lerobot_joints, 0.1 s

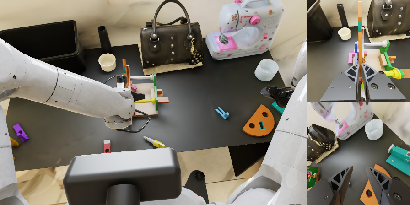R joints 28 -61 -129 -88 -176 -5 55, 437 -482 119, 65 20 -73, -24 -86 -45, 35. L joints -21 -78 50 -108 -155 -24 46, 487 43 117, 66 -1 -75, -2 -100 0, 8. Camera 0 -27 856, 51 -4 -86, -7 -100 0
{"right_j1.pos": 27.5, "right_j2.pos": -61.0, "right_j3.pos": -129.4, "right_j4.pos": -88.5, "right_j5.pos": -176.1, "right_j6.pos": -4.9, "right_j7.pos": 55.1, "right_grip.pos": 39, "left_j1.pos": -21.2, "left_j2.pos": -78.5, "left_j3.pos": 50.1, "left_j4.pos": -107.9, "left_j5.pos": -154.6, "left_j6.pos": -24.5, "left_j7.pos": 46.2, "left_grip.pos": 9}

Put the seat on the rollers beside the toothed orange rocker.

{"right_j1.pos": 12.9, "right_j2.pos": -58.2, "right_j3.pos": -134.0, "right_j4.pos": -73.7, "right_j5.pos": -177.5, "right_j6.pos": -22.8, "right_j7.pos": 62.5, "right_grip.pos": 39, "left_j1.pos": -21.2, "left_j2.pos": -78.5, "left_j3.pos": 50.1, "left_j4.pos": -107.9, "left_j5.pos": -154.6, "left_j6.pos": -24.5, "left_j7.pos": 46.2, "left_grip.pos": 0}
